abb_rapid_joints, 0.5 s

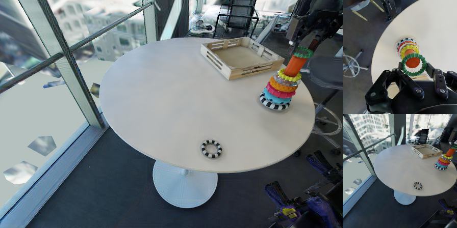R joints 8 -1 -18 -126 -1 124 13, 516 -95 209, -2 -2 -100, 36 93 -2, 63. Camera 276 493 443, 60 -33 -73, -48 -88 1
MoveAbsJ [8.1,-0.7,-18.3,-125.8,-1.3,124.3,13.2], vmax, fine, tool0;
g_MoveTo 62.9;

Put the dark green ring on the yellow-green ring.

MoveAbsJ [7.8,-2.1,-18.5,-127.6,-0.6,125.3,10.5], vmax, fine, tool0;
g_MoveTo 22.6;
